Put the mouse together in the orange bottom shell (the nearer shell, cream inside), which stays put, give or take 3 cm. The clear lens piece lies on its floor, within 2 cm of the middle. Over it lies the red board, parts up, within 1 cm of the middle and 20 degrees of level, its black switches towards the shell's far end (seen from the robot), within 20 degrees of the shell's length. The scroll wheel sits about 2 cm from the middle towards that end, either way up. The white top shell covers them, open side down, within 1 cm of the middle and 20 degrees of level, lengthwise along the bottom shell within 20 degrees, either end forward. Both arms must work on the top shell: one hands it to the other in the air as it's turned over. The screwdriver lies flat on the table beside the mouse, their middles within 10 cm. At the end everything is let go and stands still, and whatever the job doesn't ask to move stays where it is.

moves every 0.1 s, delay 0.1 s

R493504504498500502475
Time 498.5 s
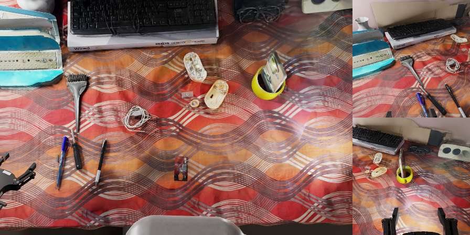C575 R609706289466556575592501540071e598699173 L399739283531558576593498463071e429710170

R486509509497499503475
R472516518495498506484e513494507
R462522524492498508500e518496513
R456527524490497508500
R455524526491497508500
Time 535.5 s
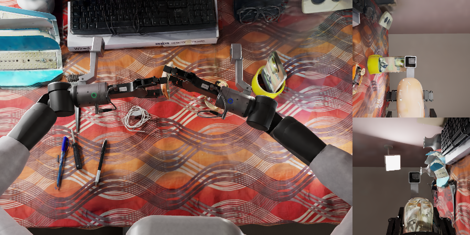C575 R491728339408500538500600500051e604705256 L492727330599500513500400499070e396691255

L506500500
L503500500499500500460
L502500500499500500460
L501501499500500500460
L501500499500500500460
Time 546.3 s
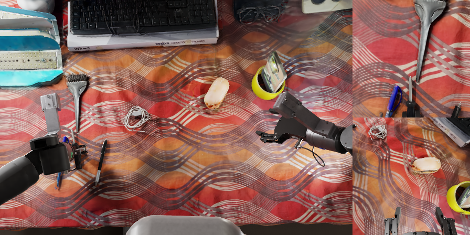C575 R556740309446576535554500584063e631658223 L425773294496598517597499525015e379671231

L500501500500500500486
hold
L500493500
L501486500
L507473506501502500490
L513466511501503500490
L522469518501506500490
L530475521502508500490
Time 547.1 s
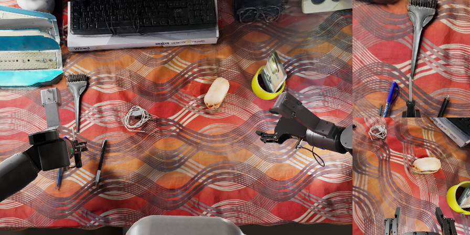C575 R556740309446576535554500584063e631658223 L428764295496599516598500522015e380670233

L540483526502511500490
L547490530501513500490
L551494532501513499490
L552496533501513499490e528521544
L552497533501514500490e532518543
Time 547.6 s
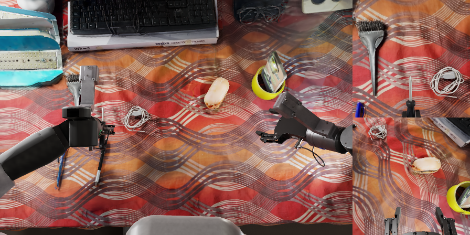C575 R556740309446576535554500584063e631658223 L448758308499599517600500502015e388676250

L554499531501513499490
L552500531501513500490
L551502531500514500490
L551503531500514500490
L551503532501513500490
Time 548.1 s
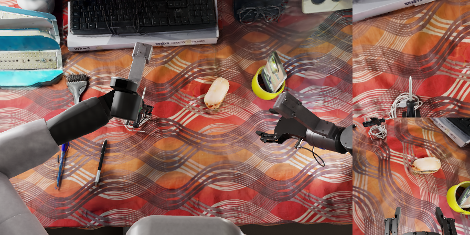C575 R556740309446576535554500584063e631658223 L474759324504599516597500477015e406683270

L552504531501513500490e548496530
L552505531500513500490e551495527
L549504532501513501490
L550505531501512500490
L545509526500511500490
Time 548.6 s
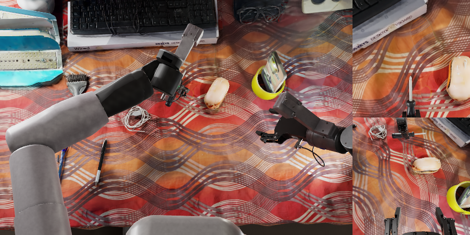C575 R556740309446576535554500584063e631658223 L500762340508598516589500454015e430683283

L538511522500509500490
L521516513500504500490
L507520504e517496502
L499518500e507494502
L497510502
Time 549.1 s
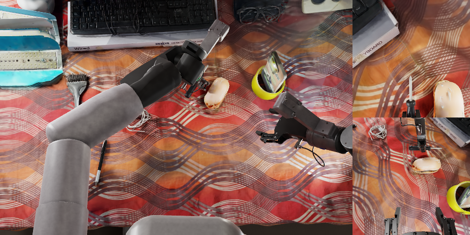C575 R556740309446576535554500584063e631658223 L512770346510598514584499446015e448683286

L500504502
L500502501
L501501500500501500514
L500500500500500500514e502491503
L500500499500500500512e502491503
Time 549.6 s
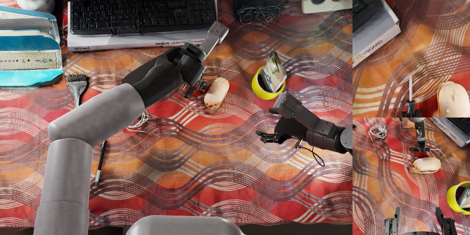C575 R556740309446576535554500584063e631658223 L512773347510598514584499446021e449683287

L499498502
hold
hold
hold
hold
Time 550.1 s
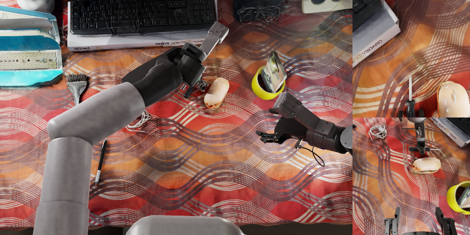C575 R556740309446576535554500584063e631658223 L512772347509598515584500445028e448681287

L500490500
L500482500
L492466499504502498500
L486454495507503495500
L477456491510505491500
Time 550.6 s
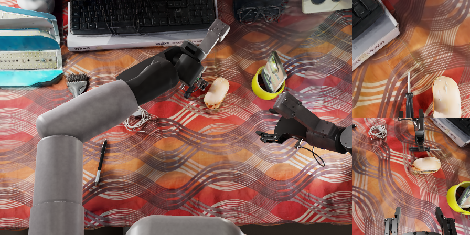C575 R556740309446576535554500584063e631658223 L510763345512598517583500444028e442677287

L472464488512507489500
L476479488509505491500
L485486492505503494500
L494494495502501497500e487493495
L497498499e496494499
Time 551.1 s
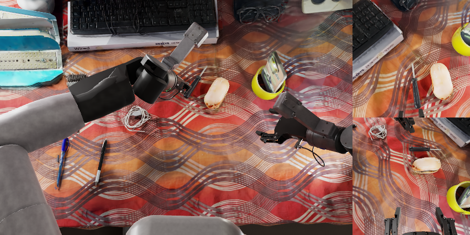C575 R556740309446576535554500584063e631658223 L501750341527592530578498437028e417672281

hold
hold
hold
hold
hold
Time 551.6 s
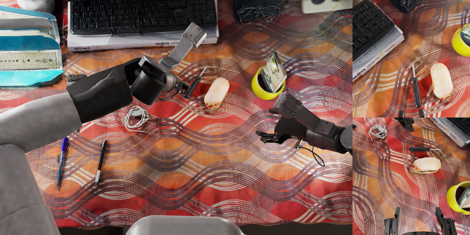C575 R556740309446576535554500584063e631658223 L501750341527591531578498437028e416671281

hold
hold
hold
hold
hold
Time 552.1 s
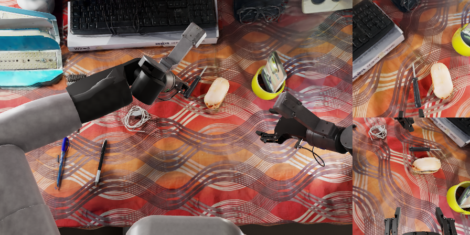C575 R556740309446576535554500584063e631658223 L501750341527591531578498437028e416671281

hold
hold
hold
hold
hold
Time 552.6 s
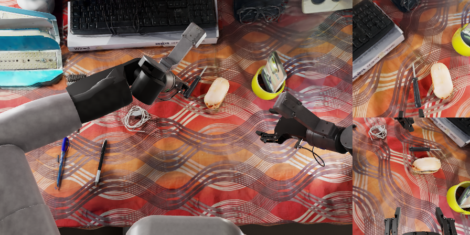C575 R556740309446576535554500584063e631658223 L501750341527591531578498437028e416671281

done
